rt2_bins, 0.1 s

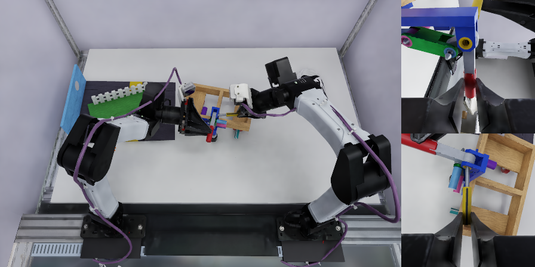R 320 -91 178, 11 77 -63, 97 6 24, 11. L 269 12 165, -4 -99 -15, -8 -15 99, 16. Camera -181 12 955, 48 2 -88, 1 -100 -2

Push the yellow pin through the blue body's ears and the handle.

0 128 128 128 128 128 128 255 128 127 128 128 128 128 255
